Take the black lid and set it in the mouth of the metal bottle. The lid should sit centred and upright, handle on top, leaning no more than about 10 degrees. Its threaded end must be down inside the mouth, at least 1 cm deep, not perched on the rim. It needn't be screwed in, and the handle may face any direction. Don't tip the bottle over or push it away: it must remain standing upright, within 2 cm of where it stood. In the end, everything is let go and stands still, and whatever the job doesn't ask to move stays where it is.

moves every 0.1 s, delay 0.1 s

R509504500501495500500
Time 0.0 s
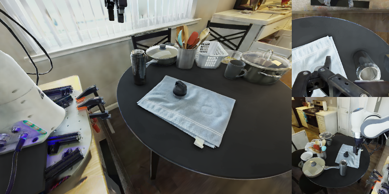C544 R475529384490598485445507584089e402421314

R517509500501491500500
R530516499502485500493
R541521498502480501493
R538519497502482501494
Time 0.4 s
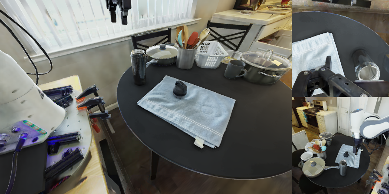C544 R479532384492599486438506578085e404421316

R542520498502481501500
R544520500502479501500
R540516501502482500500
R542519501502481500493
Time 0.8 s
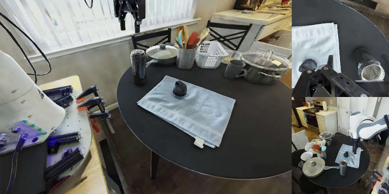C544 R489538383493599487424504565082e411421319

R544521501502479500493
R539518501502482500494
R542520501502481501500
R544521501502479501500
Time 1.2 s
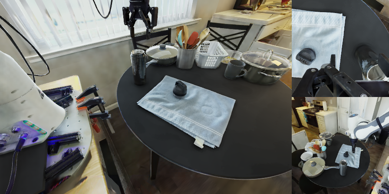C544 R499544382496599488414502550074e419422323

R540518501502481500500
R542521500502480500493
R544524500502479500493
R539520500502482500494
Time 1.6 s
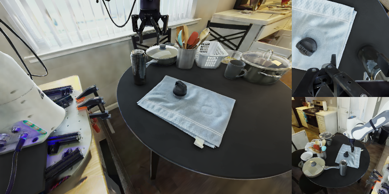C544 R508550382497599490405500533070e428424327

R542523500502481500500
R544525501502479500500
R539521501502481500500
R541524500502480500493
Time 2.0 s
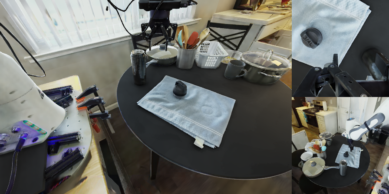C544 R518557382498600492401499514067e436427331

R543527500502479500493
R538523501502482499494
R540526501502481500500
R541529501503479500500
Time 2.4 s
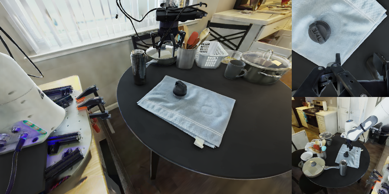C544 R527565381499600494400499496060e445431334

R537525502503481500500
R538529502503480500500
R538531503503479500500
R534527504503481500500
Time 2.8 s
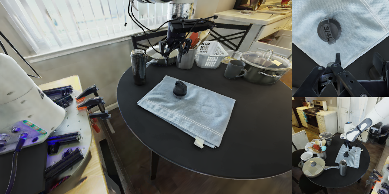C544 R535572381499600496403498476059e453437335

R533530504503483500500
R531530504503485499500
R529529504503486499500
R525525504502489499500
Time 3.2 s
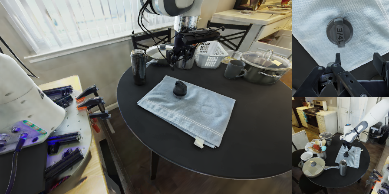C544 R543581381499600499408499461059e461443336

R521522504501492499500
R517518504501495499500
R514515504501497499500
R512512503
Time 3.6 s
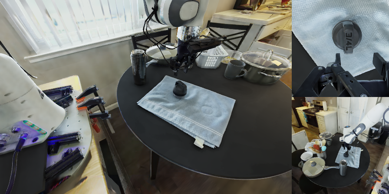C544 R546588381499600499411499455059e466448337

R512510502
R511509502
R511509502
R511510501
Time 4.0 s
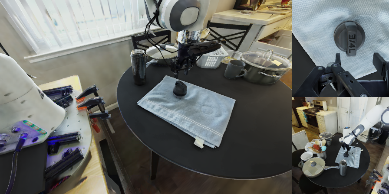C544 R547591381499600499411499454059e468451338

R510507501
R509504501
R509502501
R509500501
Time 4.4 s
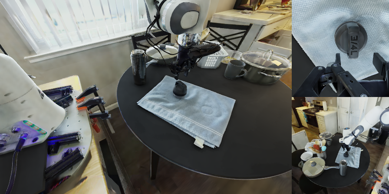C544 R548593381499600499411499454059e470452338

R508500500
R506500500
R504500501
R502501501
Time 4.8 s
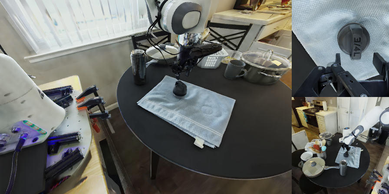C544 R550593381500600500411500454059e470453338

hold
hold
hold
hold
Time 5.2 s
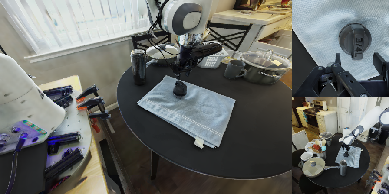C544 R550594382500600500412500453059e471454337

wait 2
R498505497
R497511495500499500500
R496517493
R495520493
R495518493
R495516495
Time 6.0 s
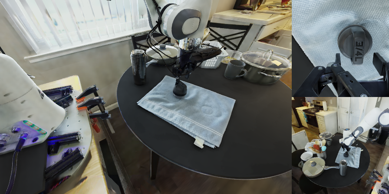C544 R550598380500600500412500453059e472455337

R496513496
R497511496
R497508496
R498508496
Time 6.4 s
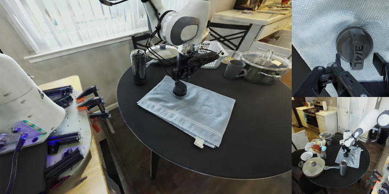C544 R549602380500600500412500452059e474458338

R499508497
R499507497
R499506497
R500503497
